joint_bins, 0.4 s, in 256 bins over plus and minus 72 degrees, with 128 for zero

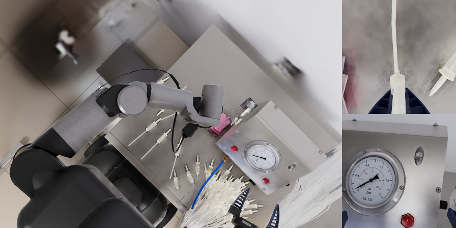R joints 29 -9 -32 -131 97 -50 34, 338 -326 210, 93 25 -28, 26 -97 -1, 102. L joints -83 16 -86 -49 -93 -68 29, 429 7 31, 0 0 -100, -15 99 0, 11. Camera 287 50 1232, 4 3 -100, 70 -71 1

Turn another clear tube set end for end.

128 128 128 128 128 128 128 255 126 131 129 124 129 126 126 26
